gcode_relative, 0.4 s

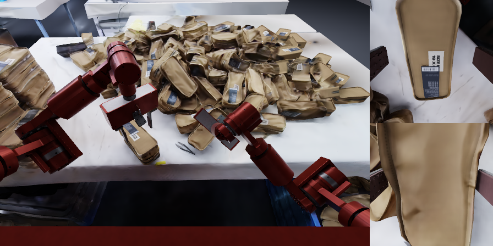R 578 -106 93, 68 -2 -73, -50 -74 -44, 93. L 505 169 152, 3 5 -100, -66 75 2, 93. Base. Head 0 49. Camera 110 2 653, 66 0 -76, 0 -100 0

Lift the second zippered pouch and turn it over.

T1 G91 G1 X10.9 Y-0.1 Z-15.6 A-0.2 B0.2 C-0.1 S94.0
T2 G91 G1 X-4.1 Y-6.0 Z26.0 A-0.1 B-0.4 C-0.1 S94.0
